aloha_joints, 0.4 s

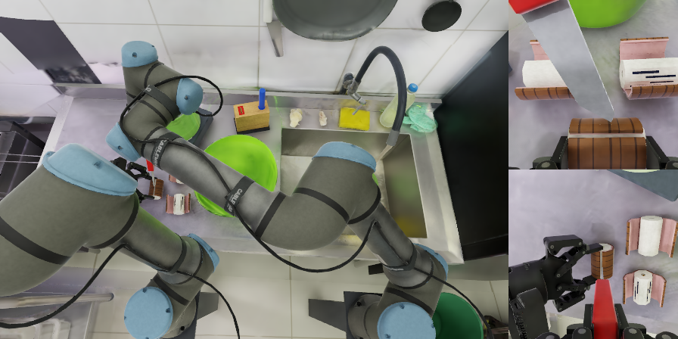R joints -29 -139 -39 -92 112 56, 425 390 464, -30 18 -94, 6 -98 -21, 19. L joints -33 -106 -123 -79 65 152, 373 426 279, 5 -71 -70, -100 -7 0, 65. Camera 62 56 1223, 39 2 -92, 6 -100 0
[-0.571, -1.842, -2.148, -1.377, 1.127, 2.645, 0.74, -0.503, -2.420, -0.676, -1.603, 1.959, 0.972, 0.22]

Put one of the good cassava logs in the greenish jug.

[-0.573, -1.846, -2.147, -1.377, 1.125, 2.644, 0.28, -0.501, -2.439, -0.679, -1.592, 1.955, 0.965, 0.00]
